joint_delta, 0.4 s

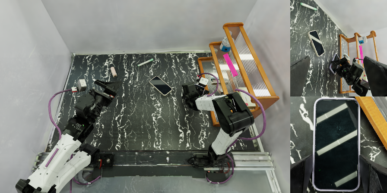R joints 20 100 41 8 37 35, 371 -259 19, 69 -38 -61, -48 -88 1, 75. L joints -27 38 36 -8 -12 -64, 267 176 285, 96 -24 -16, 2 -48 88, 91. Camera -183 15 958, 51 3 -86, 0 -100 -3

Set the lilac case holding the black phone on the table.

R563406452499498501459
